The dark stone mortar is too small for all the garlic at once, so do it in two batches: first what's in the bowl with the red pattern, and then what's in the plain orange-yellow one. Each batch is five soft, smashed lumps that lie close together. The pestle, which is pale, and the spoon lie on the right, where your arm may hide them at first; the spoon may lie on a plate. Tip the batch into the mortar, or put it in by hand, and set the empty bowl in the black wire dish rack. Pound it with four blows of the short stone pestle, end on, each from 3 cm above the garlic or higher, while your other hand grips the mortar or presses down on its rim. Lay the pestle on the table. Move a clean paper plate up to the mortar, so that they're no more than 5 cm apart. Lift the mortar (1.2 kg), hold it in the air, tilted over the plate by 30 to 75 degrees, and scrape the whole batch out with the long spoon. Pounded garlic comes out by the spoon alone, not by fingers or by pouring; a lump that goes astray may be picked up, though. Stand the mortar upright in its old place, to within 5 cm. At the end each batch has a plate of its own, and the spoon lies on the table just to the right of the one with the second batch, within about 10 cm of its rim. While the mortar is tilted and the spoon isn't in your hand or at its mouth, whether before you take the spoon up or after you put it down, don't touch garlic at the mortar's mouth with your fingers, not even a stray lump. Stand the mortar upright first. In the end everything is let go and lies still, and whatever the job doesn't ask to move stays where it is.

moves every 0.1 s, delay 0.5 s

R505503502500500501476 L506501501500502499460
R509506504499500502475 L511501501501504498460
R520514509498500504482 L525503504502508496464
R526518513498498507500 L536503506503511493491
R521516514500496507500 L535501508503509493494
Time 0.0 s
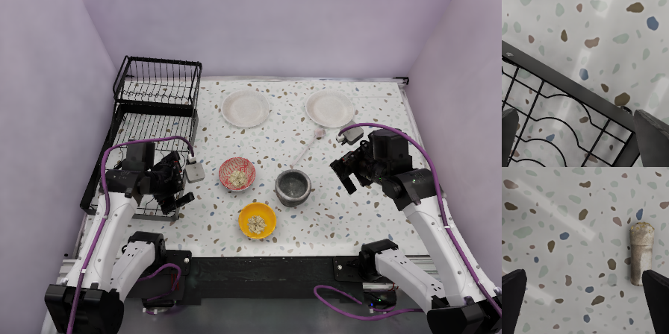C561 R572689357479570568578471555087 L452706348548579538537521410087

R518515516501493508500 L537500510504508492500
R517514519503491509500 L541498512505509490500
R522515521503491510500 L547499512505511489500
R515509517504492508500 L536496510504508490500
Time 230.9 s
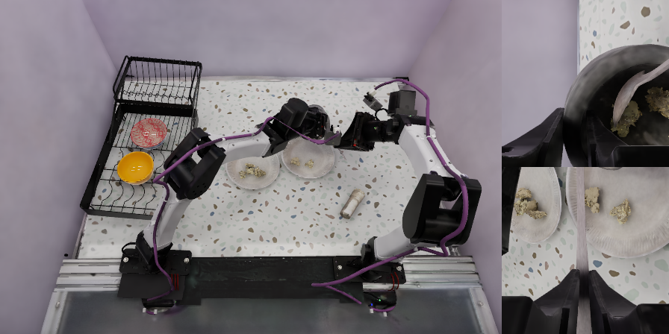C561 R566697382440566546577562512009 L557697409577532555500587450017

R498504498495498502492 L502475509507499491490
R497507499494498503492 L503475507507499491490
R497509498494498503492 L504475506507500491490
R497509498494498502492 L505476505507500491490
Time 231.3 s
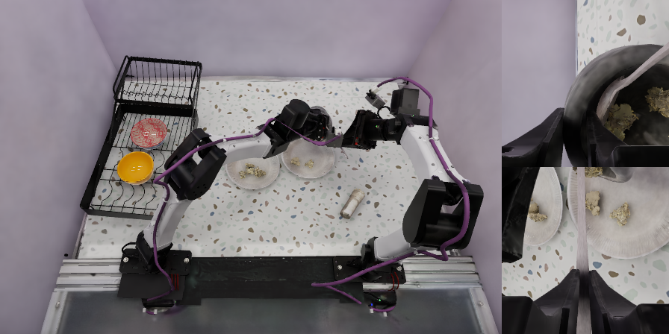C561 R567696382442566548578561511010 L558697409578532554500587450017

R498509496494499502492 L506475503507500491490
R498509494494499501492 L508475502507500491490
R498508493494499501492 L508475501507501491490
R498508493494499501492 L508475501507501491490
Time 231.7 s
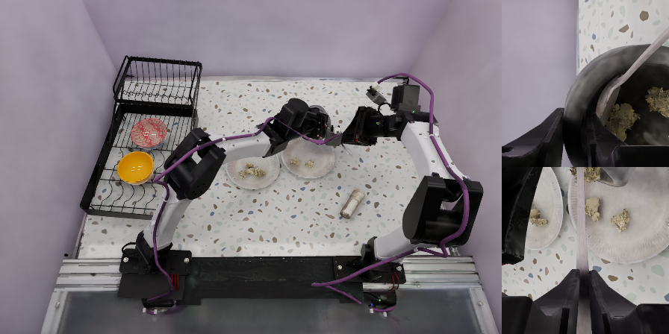C561 R567695384441566548578561512010 L556697410577532555500587450017

R498508493494499501492 L508475501507501491490
R499508493495499501492 L508475502508501491490
R499509493495499501492 L508475502508501491490
R498509493495499501492 L508475502508501491490
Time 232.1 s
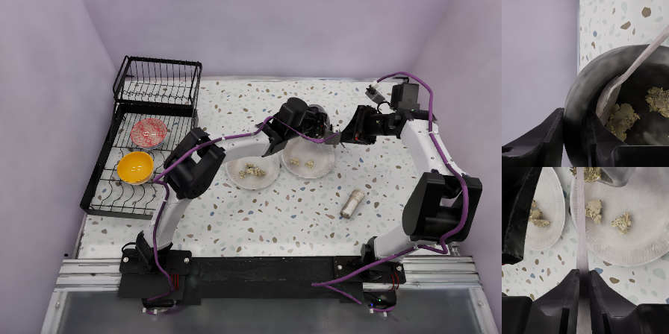C561 R567695385441565547578562512010 L556697411577532556500587450017

R498510493494500500492 L508475502508501491490
R497511494494501500492 L508475502508501491490
R494513495493502499492 L508475502508501491490
R493515496491503498492 L508475502508501491490
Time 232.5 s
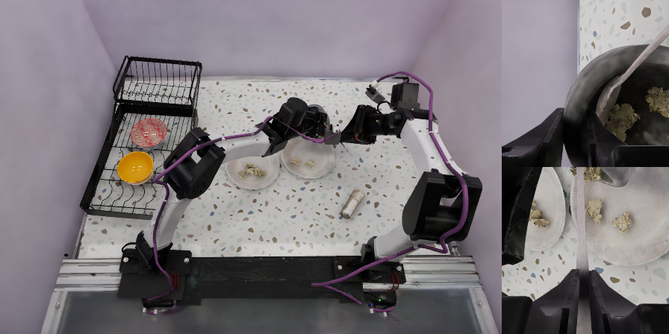C561 R567695385441565547577562512010 L556697411577532556500586450017

R493517497489503497492 L508475502508501491490
R494518498488502497492 L509473502508501490490
R498518497487500496492 L511470501509501489490
R501519495485499495492 L513469499509502489490
R503521491484497494492 L515468498509503489490
R503521485483495495491 L514468498510503488490
R505520481484494494491 L513468500510502489490
R504519477485493495492 L512468501510502489490
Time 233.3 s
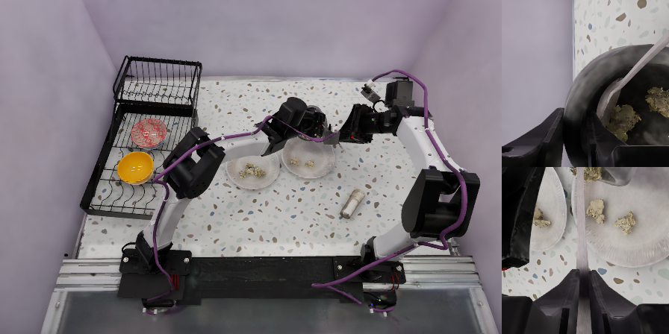C561 R565696386441568544578562510010 L554698412575534556499586449017

R503519473485493495492 L512468501510502489490
R502519470485494496492 L511468502510502489490
R501517467486495496492 L510468504510501488490
R501515467486496497492 L508468506510500488490
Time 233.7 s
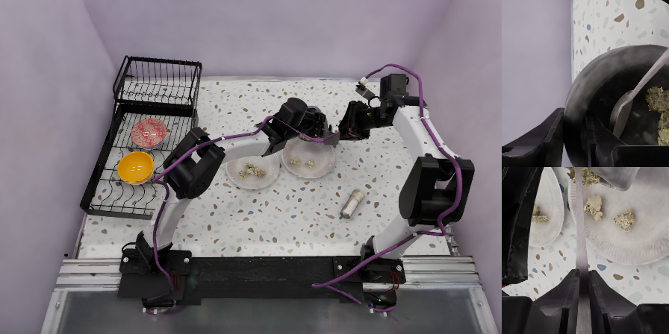C561 R564697388442572537579560507010 L555698411575535556499586448017

R500514466487497498492 L505468509510499489490
R498513464488497498492 L504467511510498489490
R498512460488498498492 L503467512510498488490
R497511455488498499492 L503467511510498488490
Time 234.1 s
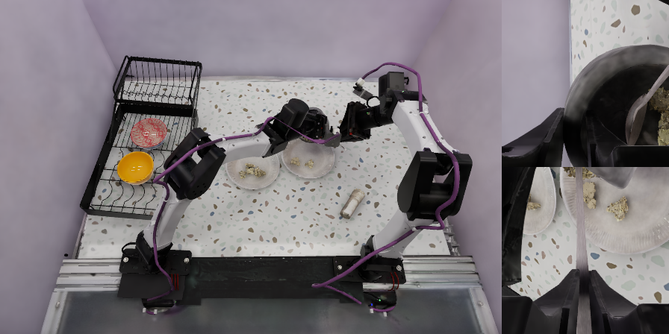C561 R565699386442576530581558509010 L557699409577535554498585448017

R497509451488498499492 L503467512510497488490
R495508449488498500492 L500466515511496488490
R495506447488499502492 L498466517511495489490
R495505446488499503492 L498467518511495489490
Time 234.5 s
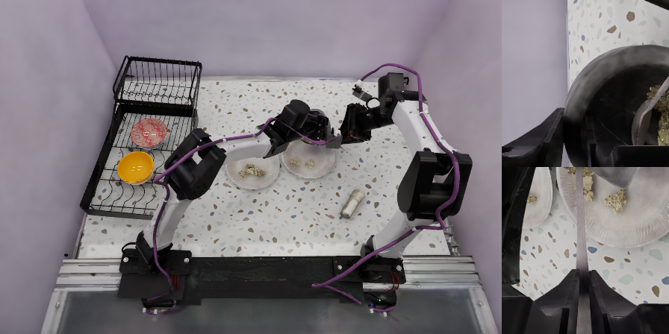C561 R565699384443577529582557509010 L557699408578535552497585448017

R499501445490501504492 L498467517511495489490
R503499446491502504492 L499467517511495489490
R504499449491502504492 L500466516510496488490
R505499453491502505492 L501467514510497488490
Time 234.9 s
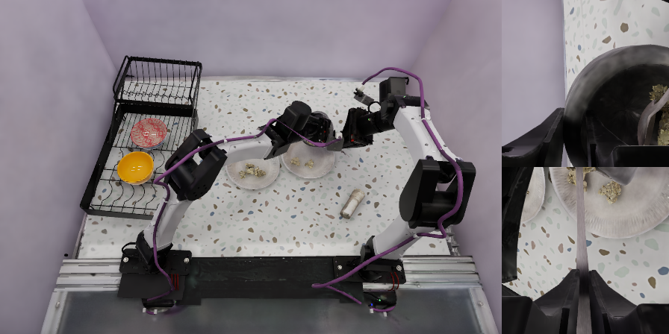C561 R566699380446578530583554509010 L559699406579535550496585447017

R502502455489501506492 L505467510510499488490
R499506455488500506492 L509467505510501488490
R497506455487499507492 L512468501510502488490
R494506456488499507492 L513468500509503488490
